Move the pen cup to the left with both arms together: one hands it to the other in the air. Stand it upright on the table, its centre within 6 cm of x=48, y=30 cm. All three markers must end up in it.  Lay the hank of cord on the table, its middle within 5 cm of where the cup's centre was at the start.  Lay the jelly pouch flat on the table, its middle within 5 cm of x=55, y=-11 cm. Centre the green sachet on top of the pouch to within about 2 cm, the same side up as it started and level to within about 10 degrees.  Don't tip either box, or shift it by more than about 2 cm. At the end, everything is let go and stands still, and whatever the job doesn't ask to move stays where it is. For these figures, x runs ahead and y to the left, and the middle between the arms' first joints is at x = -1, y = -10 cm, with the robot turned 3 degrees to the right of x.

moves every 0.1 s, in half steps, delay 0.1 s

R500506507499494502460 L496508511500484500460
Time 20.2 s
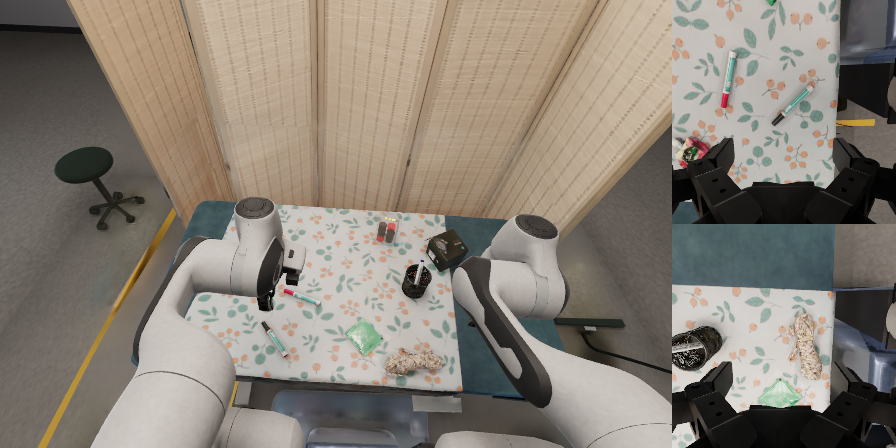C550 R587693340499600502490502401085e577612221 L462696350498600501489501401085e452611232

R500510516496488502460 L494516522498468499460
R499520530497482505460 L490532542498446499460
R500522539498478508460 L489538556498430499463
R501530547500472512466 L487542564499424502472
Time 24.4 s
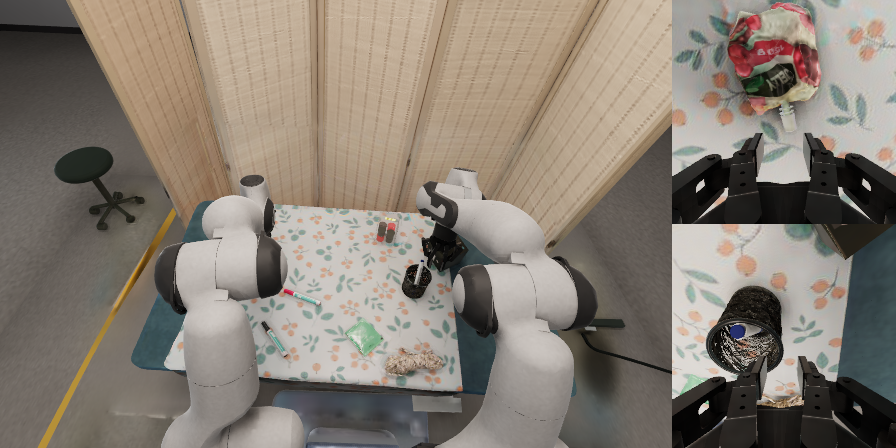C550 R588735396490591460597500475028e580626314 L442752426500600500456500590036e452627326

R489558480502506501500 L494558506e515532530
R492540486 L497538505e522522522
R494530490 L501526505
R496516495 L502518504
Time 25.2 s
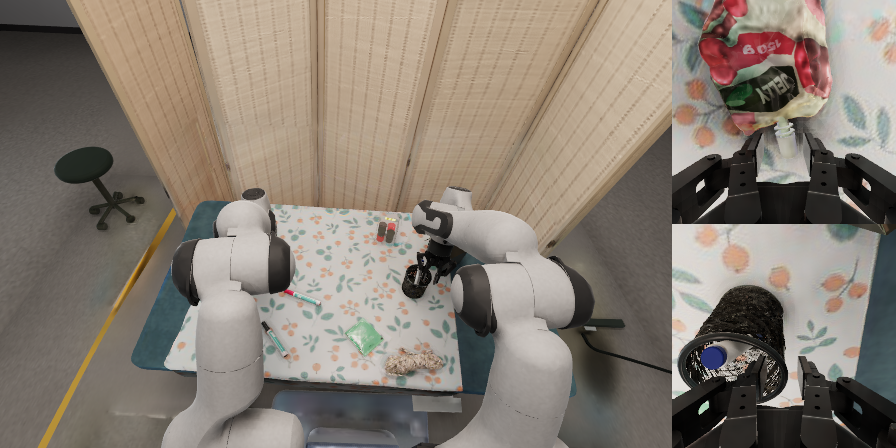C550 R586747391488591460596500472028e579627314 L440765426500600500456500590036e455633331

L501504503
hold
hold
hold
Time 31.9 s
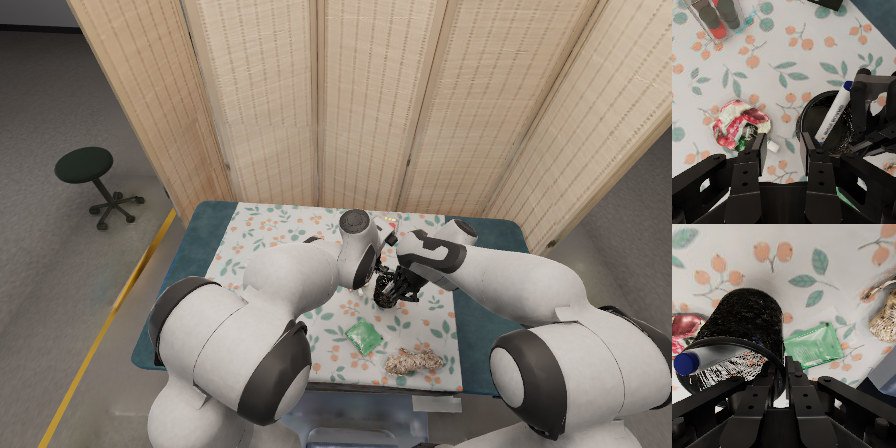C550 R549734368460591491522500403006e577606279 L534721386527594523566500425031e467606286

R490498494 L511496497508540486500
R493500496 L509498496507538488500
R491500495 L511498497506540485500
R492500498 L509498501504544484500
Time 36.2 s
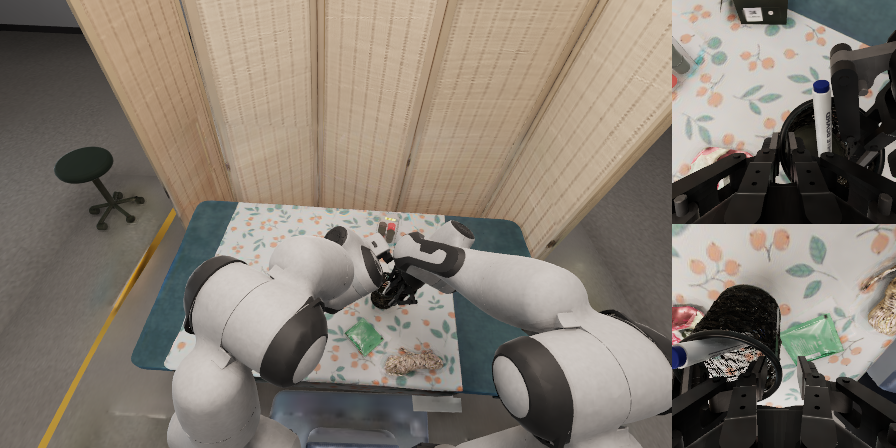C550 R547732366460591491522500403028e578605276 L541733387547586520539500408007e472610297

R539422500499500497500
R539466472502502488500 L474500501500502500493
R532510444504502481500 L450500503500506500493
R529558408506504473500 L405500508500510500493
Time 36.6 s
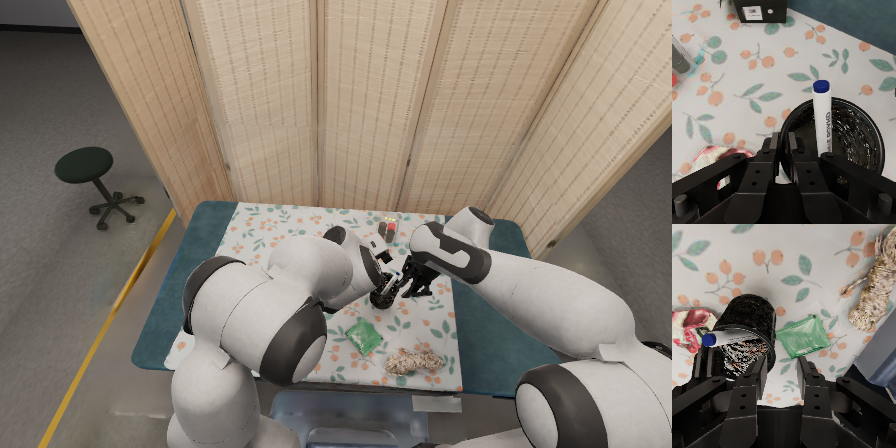C550 R555721364464593492521500402028e581604265 L539734387547586520538500407007e471610297

R533566402508506470500 L384500510501512498493
R537568395507508467500 L368500510499514497493
R537568392507508467500 L369502508498514499493
R535560407507506472500 L370500511500514500493
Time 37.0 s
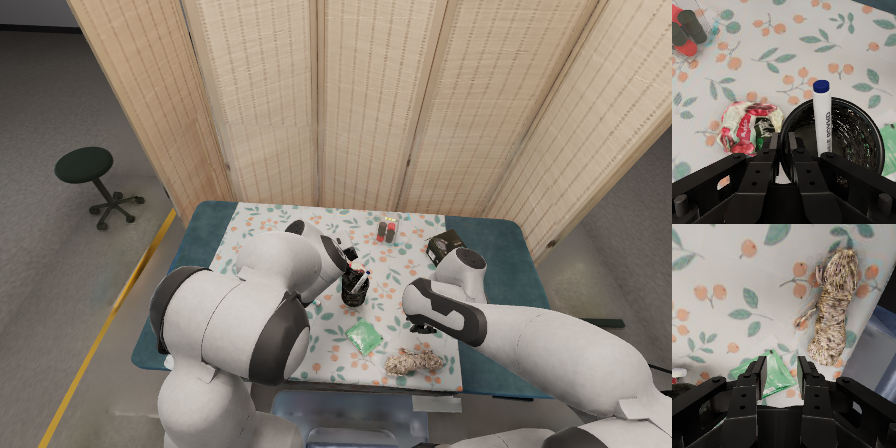C550 R561734342484599497517499401028e581604250 L514734389549586516530500405007e464608294

R529548422505504475500 L370502511500514500493
R520528454503504483500 L369502508498516499493
R512516475503502490500 L367502511499516502493
R504506493 L369502515500514500493
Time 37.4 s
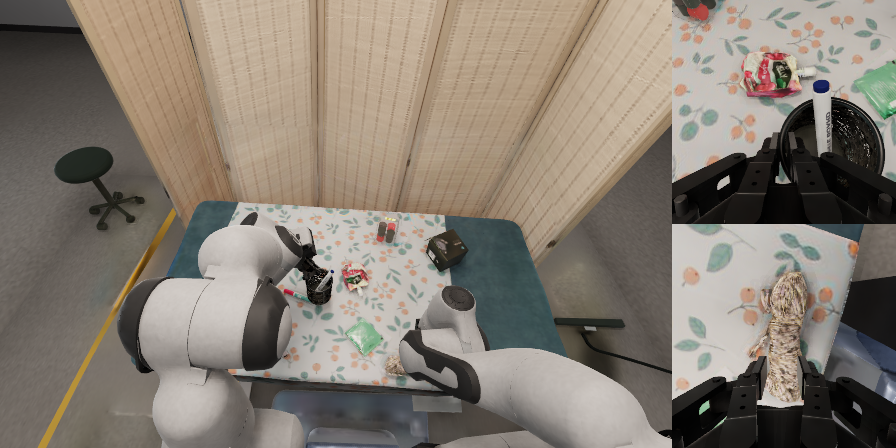C550 R566743328499600499514499401028e578605241 L485734391550586511520501402007e457607294

R504502498 L370504513498514499493
L369504512498516499493
L368502514499516502493
Re489502496 L370502513500514500493
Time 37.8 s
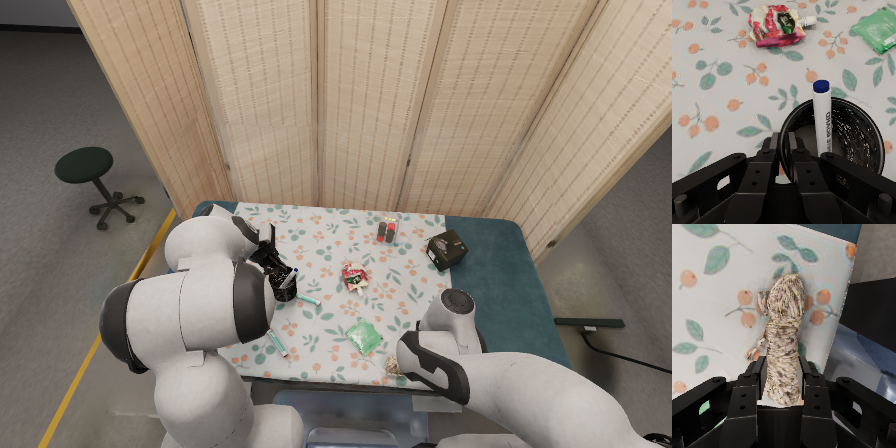C550 R567744327500600500513500401028e574605240 L457735394551586506509501400007e450610299

Re494502499 L370504513498514499493
L379506514498514499493
L391510514497512501493
L431530509498508499493
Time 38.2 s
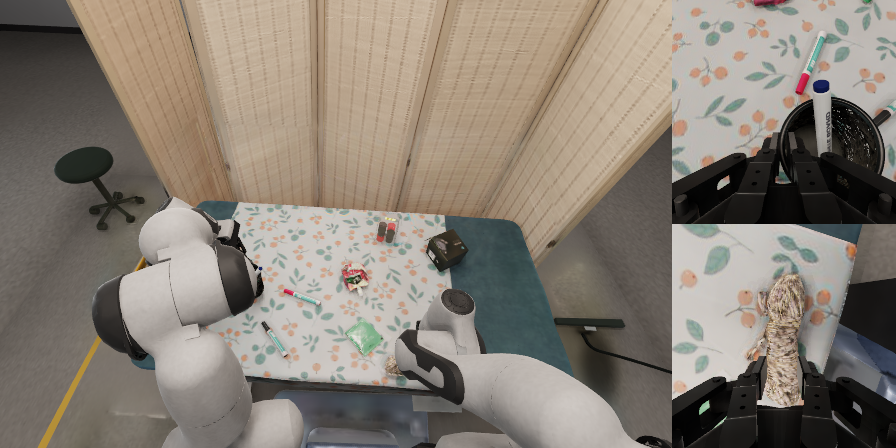C550 R567744327500600500514500401028e572605239 L430736396551586501500501400007e442614307

Re502500501 L456548505498506499493
Re505498503 L485548503
Re505498503 L496534507
Re505498503 L502516504
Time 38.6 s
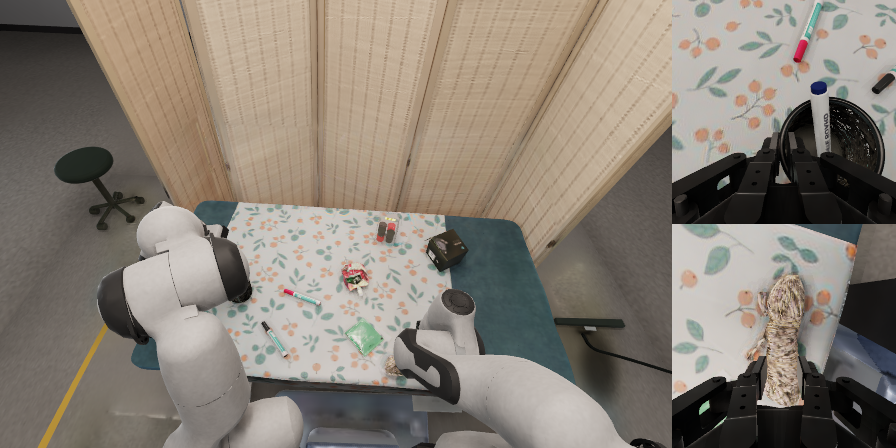C550 R567744327500600500514500401028e570606239 L422744397552586498497499400007e438620314

Re505498503 L500512500
Re507498504 L500512500
L502508501
L502504501
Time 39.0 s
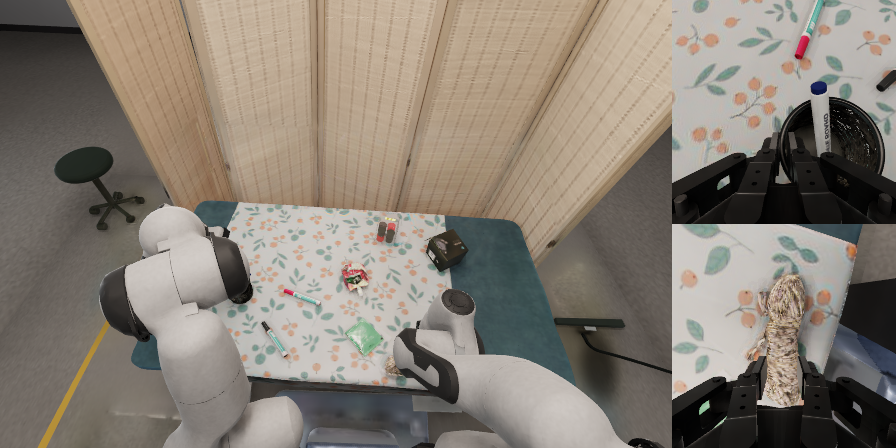C550 R567744327500600500514500401028e570606239 L422747397552586498497500400007e438621316

Re508498502
Re510498503
Re510498503
R500500500500500500540 L500500500502500501525
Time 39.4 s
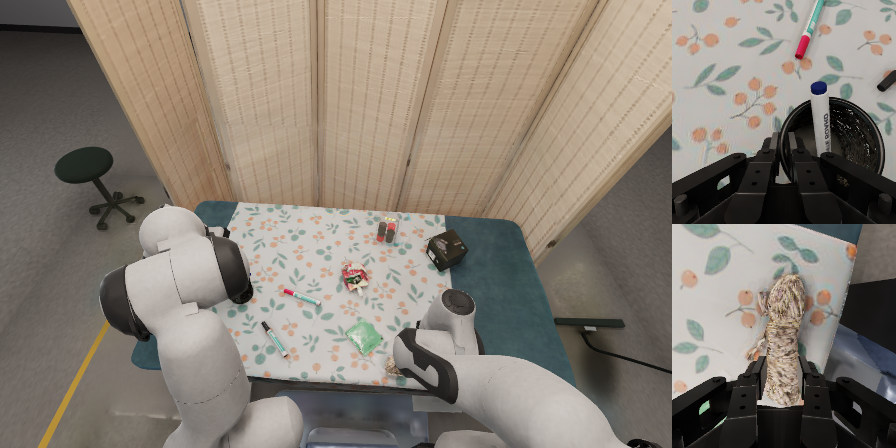C550 R567744327500600500514500401028e569606238 L422747397552586498497500400007e438621316

R500502500500500500540 L500500500502500501525
R500502500500500500540 L500500500500500500525
R500502500500500500535 L500500500500500500515
R500502500500500500526 L487480502500500500507
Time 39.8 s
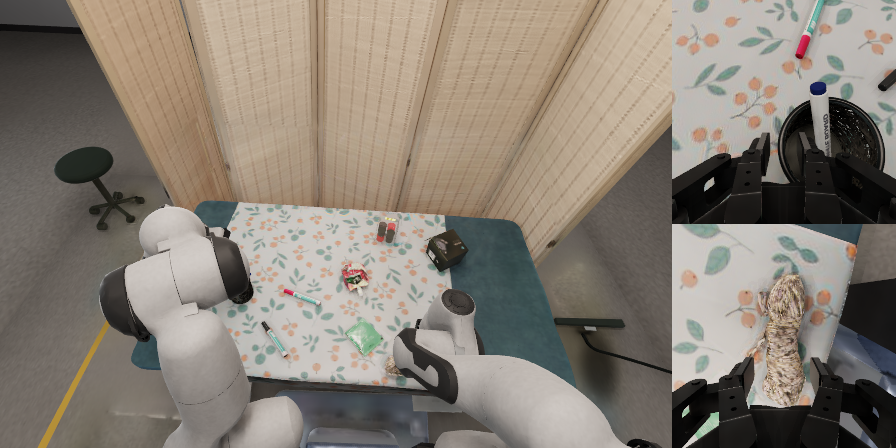C550 R567744327500600500514500401054e569606239 L422747397552586498497500400029e438620315

R500502500500500500517 L476462502
R499520502500502500508 L471436497499502502500
R500538504 L476424493499504502500
R500566504500504500500 L522438490498512503500
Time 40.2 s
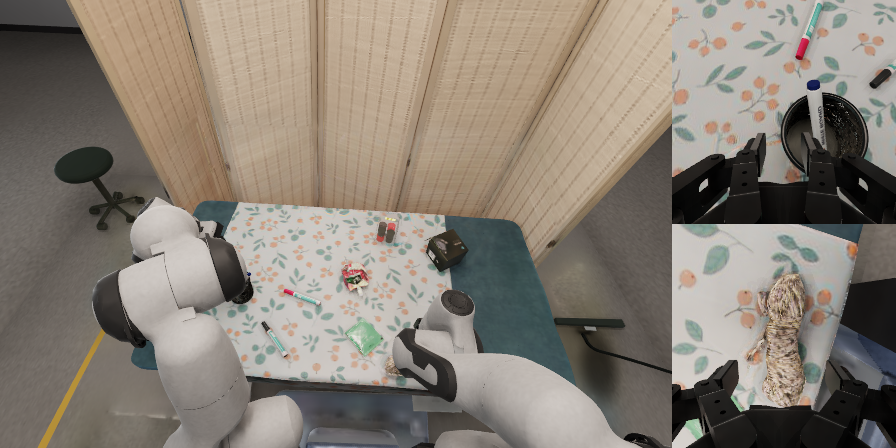C550 R567746327500600500513500401075e570605243 L418738398551586499496501400032e438618312

R500576507500506500500 L559458485497516505500
R499566506 L603482481499522509500
R499548506 L619490478501526510500
R500526504 L619510474501526510500
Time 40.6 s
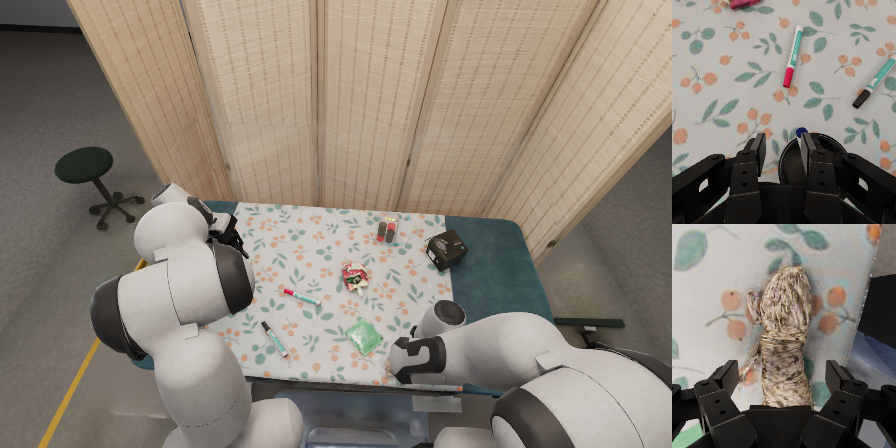C550 R567760328499600500511500401075e572604266 L432729395547588492482500402032e443614306

R499520502 L612530477501526510500
R499514502 L596568481502522508500
R499510502 L583590483503518506500
R499506502 L554588490501512505500
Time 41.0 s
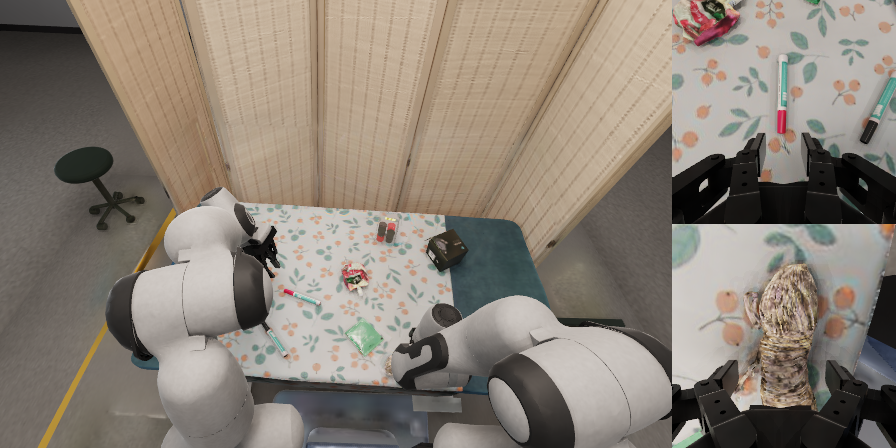C550 R567764328500600500511500401075e574605274 L456738390540590485464500407032e450612304

R499504502 L538574494502508504500
L521538500502506501500
L512520500
L503506499
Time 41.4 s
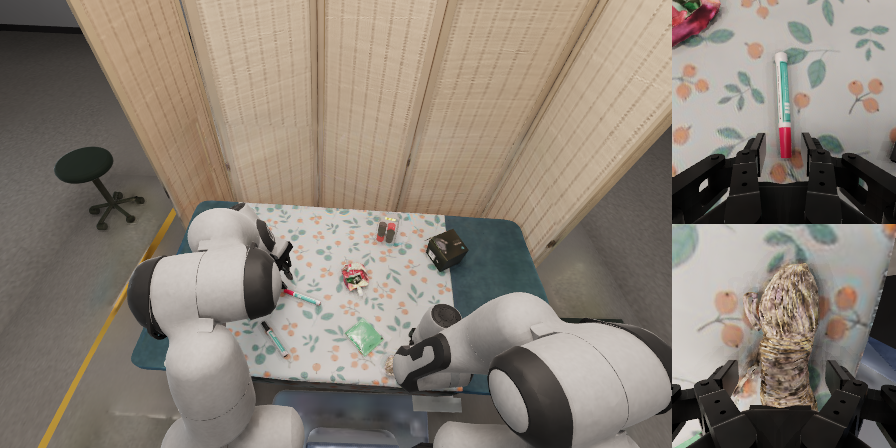C550 R567765328500600500511500401075e575605275 L463751389537591483459500409032e452615311

hold
hold
hold
R500502500501500498460 L506520497
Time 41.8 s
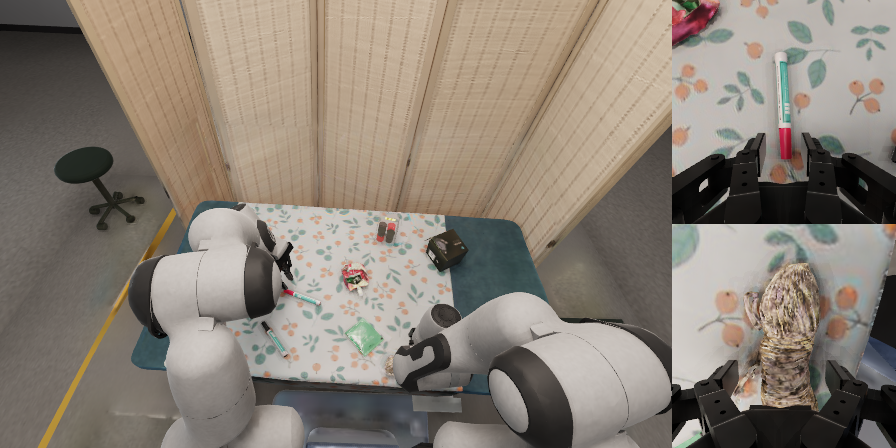C550 R567765328500600500511500401075e575605275 L463751389537591483459500409032e452616311

R500502500500500500460 L511540493502496501500
R501502498500500500460 L515554490
R500500500500500500460 L517552491
R500498500501500498460 L513532498
